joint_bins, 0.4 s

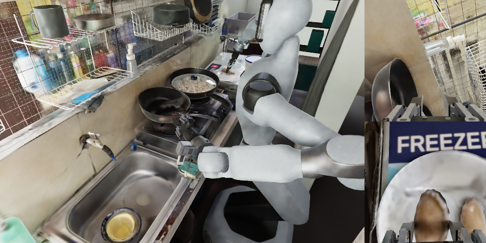R joints -96 -35 -5 62 111 -19 -49, 382 -736 294, 31 -1 -95, -1 -100 0, 49. L joints 154 -51 -95 -134 -124 27 37, 299 271 487, 79 -61 1, -22 -27 94, 30. Camera -82 953 998, 37 -73 -57, -89 -46 0

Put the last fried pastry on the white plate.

115 135 139 126 128 132 136 139 128 128 128 128 128 128 128 88
